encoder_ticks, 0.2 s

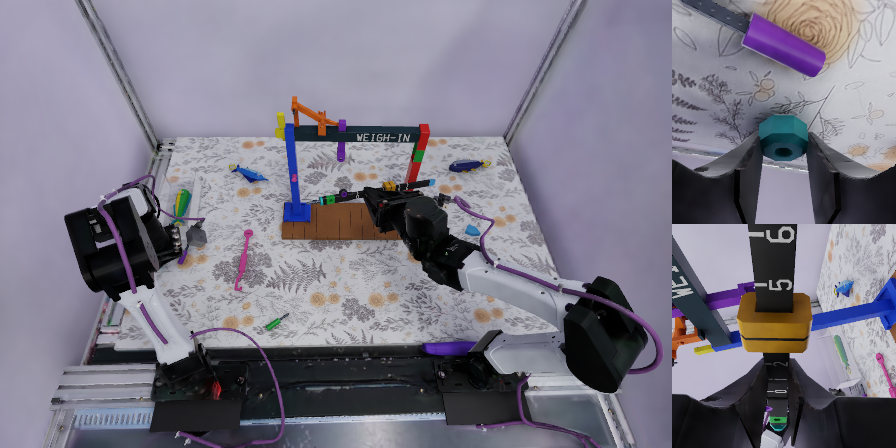R joints 40 71 39 17 23 101, 335 -68 244, 93 28 -22, -24 2 -97, 16. L joints 23 110 69 -50 0 95, 296 473 15, 0 0 -100, -95 -31 0, 32. Camera -199 42 899, 57 -4 -82, -3 -100 2
2504,2851,2492,2241,2307,3196,16,2313,3296,2835,1481,2047,3127,32

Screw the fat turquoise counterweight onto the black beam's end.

2504,2850,2492,2241,2307,3196,0,2317,3231,2876,1365,2092,3095,0
